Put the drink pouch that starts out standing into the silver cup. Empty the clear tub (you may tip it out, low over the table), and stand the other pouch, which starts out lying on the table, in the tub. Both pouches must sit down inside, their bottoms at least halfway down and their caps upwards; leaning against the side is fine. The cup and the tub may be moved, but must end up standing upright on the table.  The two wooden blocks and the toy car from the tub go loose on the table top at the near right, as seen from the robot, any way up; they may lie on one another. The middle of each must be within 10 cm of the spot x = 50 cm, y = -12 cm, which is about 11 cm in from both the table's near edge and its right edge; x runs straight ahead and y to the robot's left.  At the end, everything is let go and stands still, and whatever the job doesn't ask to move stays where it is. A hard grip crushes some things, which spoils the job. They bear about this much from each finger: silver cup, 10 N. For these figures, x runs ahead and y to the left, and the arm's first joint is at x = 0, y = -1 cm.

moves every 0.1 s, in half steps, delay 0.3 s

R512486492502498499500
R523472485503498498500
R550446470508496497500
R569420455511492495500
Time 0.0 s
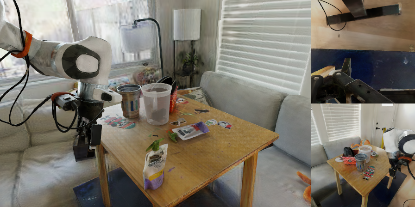C523 R440600384482594471441513579088e395488309

R586398442512490492500
R591384434512490492500
R589380432512490492500
R588382433512490492500
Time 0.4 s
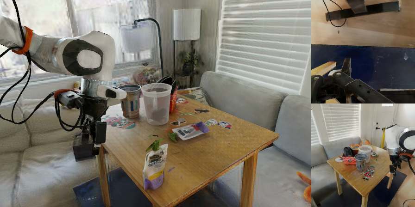C523 R448593380484595475439510579088e393488305

R588386433512488492500
R591390434512488492500
R592394433510488493500
R594396432510488493500
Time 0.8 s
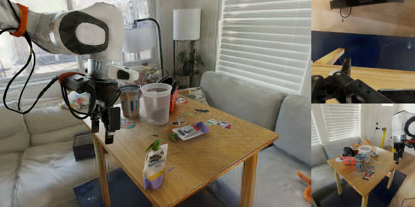C523 R462577372489598482437507577088e388488299

R597402429510488493500
R601408427512488492500
R588430433510488493500
R573452443508490495500
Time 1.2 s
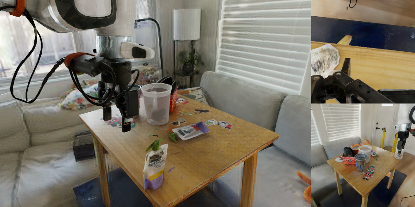C523 R476564363493599489433504574088e386489295

R554468455505490497500
R545478466502492496500
R540482474502492496500
R534486483501494494500
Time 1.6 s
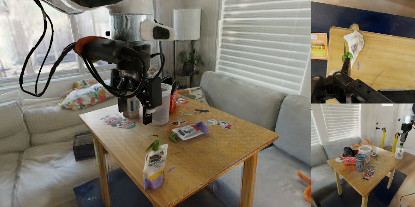C523 R487556354496600496430500572088e387489294

R532490484502494496500
R531494485502496496500
R532496484502496496500
R532496484502496496500
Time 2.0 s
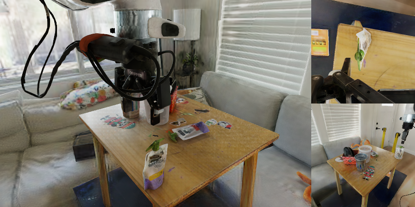C523 R490555352497600498429500570088e387489293

R531498485502494496500
R529500486501494497500
R523500487
R518498491
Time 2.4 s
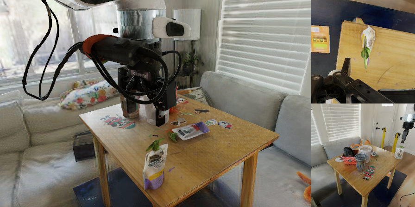C523 R492555350499600500428499569088e388489293

R517496494
R516496495
R516496495
R514496493
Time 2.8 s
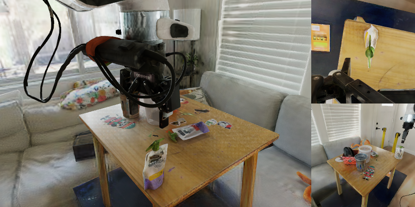C523 R494555349499600500427499568088e388489293

R513496494
R511494495
R508496497
R504496499
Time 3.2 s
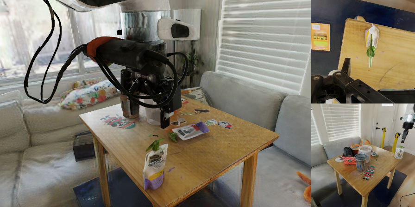C523 R494555349499600500427499568088e388489293

hold
hold
hold
R496500501
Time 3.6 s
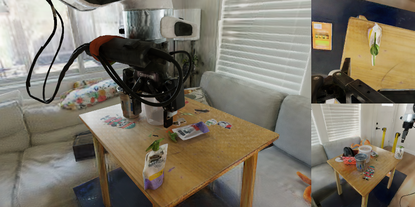C523 R496555349500600500426500568088e389488294

R496500501
R496500501
R496500501
R496500501
R496500501
R501518497500500500481
R505536497500500500481
R508558495500500500460
R511572495502500499467
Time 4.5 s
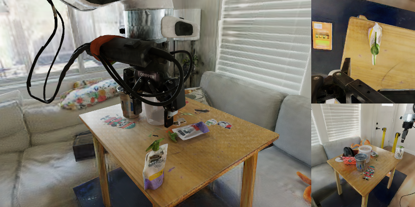C523 R496555349500600500426500568086e389488294

R513572494502500499476
R508564495503498498486
R504554495502498496495
R502544496
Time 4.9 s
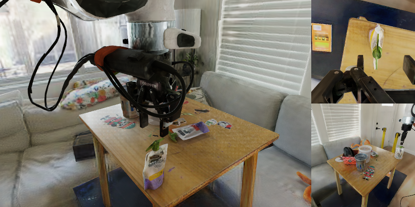C523 R497562349499600499426500568048e390488295

R499536496
R501532497
R501530497
R501530497
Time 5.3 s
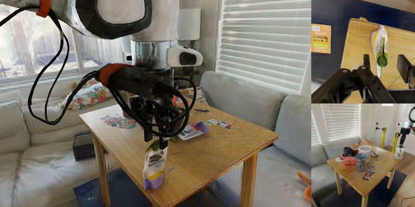C523 R497568348499600498426500567042e391488295

R499530496
R499524496
R501518494
R502514496503502498488
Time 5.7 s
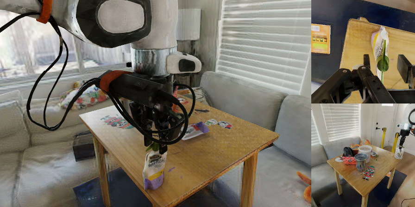C523 R497571349499600499426500567042e391488295

R502512496503502498488
R502512496503502498460
R502512496503502498469
R501510497503500498470
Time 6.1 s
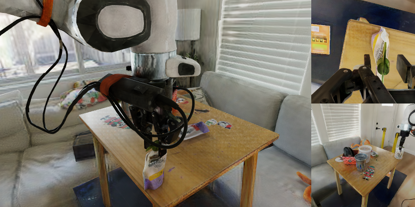C523 R497572348499600498426500567031e391488295

R499506498502500499479
R497506499502500499480
R497506499502500499480
R497506499502500499480
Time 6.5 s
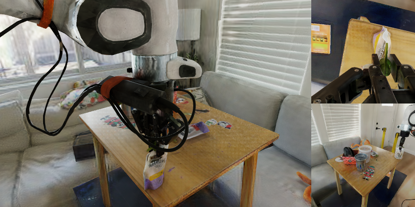C523 R498573348500600499426500567020e391488295

R497506499
R497506499
R497506499
R497506499
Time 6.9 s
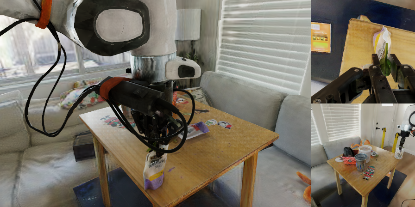C523 R497573348501600500426500567020e391488295

R498504501
hold
hold
hold
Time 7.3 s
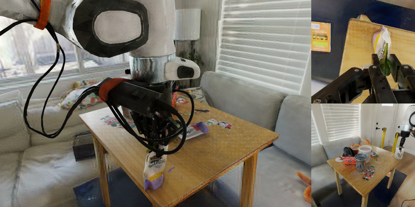C523 R497573348501600500426500567020e390488295

R498488501
R497474502
R490444514499504503490
R483412525499508503490
R469384551500514500490
R459362579502520499490
R462384570502518499490
R454390583503518501490
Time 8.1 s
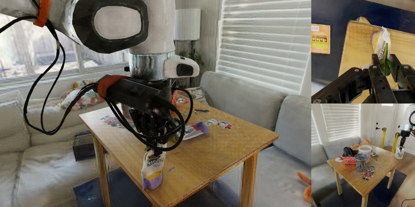C523 R496569349500600499427500568020e390488295

R446396593503520501490
R443402599503520501490
R444406601503520501490
R448412596501518502490
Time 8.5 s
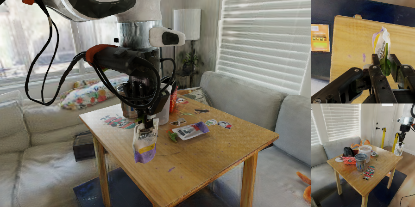C523 R490557359500600499432501574020e388488295

R464428569502514503490
R468432571502514503490
R467434577502516503490
R458430589502516503490
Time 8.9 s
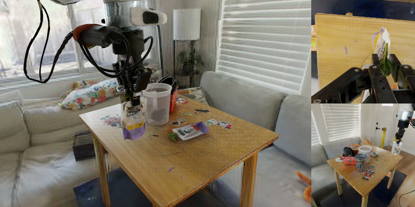C523 R482549371502600499437502578020e388488297

R464438573502512503490
R462436577502512503490
R460434581502514503490
R455430592502516503490
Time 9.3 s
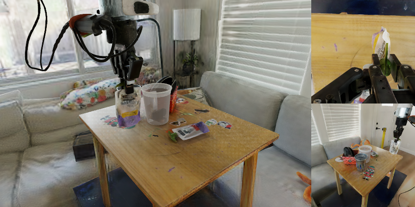C523 R478544380502600499441502581020e389488299

R463438575501514504490
R462440577501514504490
R463440582501514504490
R457436595502516503490
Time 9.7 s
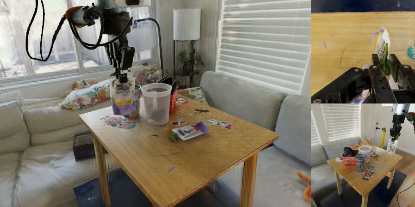C523 R473540389502600499445502584020e391488302

R465442578502512503490
R463444582502514503490
R465444585502516506490
R461442597502518506490
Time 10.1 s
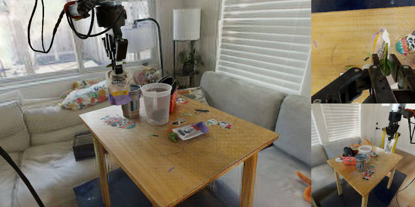C523 R469536399502600499449502586020e395488307

R468448578501514504490
R472454585501514504490
R477458589502516503490
R479458600501518502490
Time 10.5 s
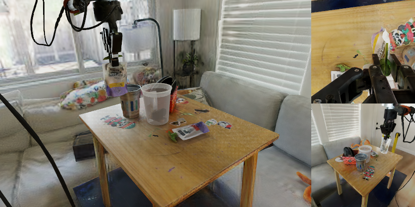C523 R465533409501600499454501589020e399488312

R486466607499518503490
R494474609498518501490
R503482608498520501490
R515490600497520499490
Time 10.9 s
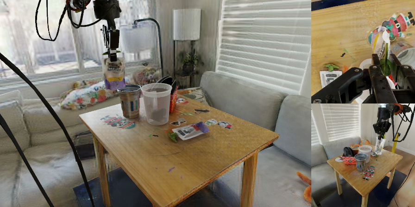C523 R462532421500600501460499592020e405490320

R519494588497518499490
R519494573500516500490
R516490561500514500490
R512482547500512500490
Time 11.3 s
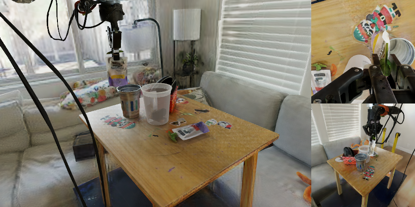C523 R464536435500600500467500594020e413494330

R506478539499510498490
R504476531501510497490
R501476528501510497490
R501476523501508497490
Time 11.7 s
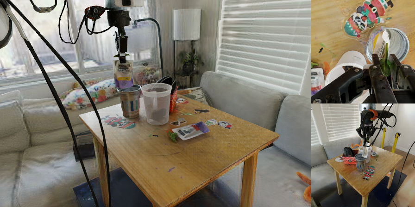C523 R468539442499600500470500596020e418498337

R501476523501508497490
R501478523499508498490
R500476522499508498490
R497474517499506498490
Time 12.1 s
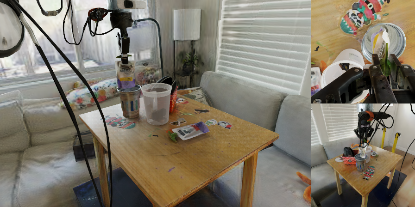C523 R469540445499600500472500596020e420500340

R496472512501506497490
R493470507501506497490
R492468505501506497490
R492468505501506497490
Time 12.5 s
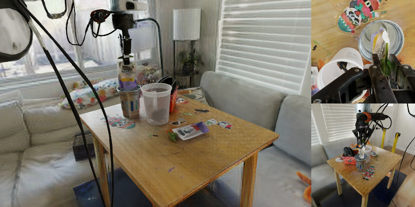C523 R470542447499600500473500596020e421501342

R494468506
R497472507
R502480506
R503488505
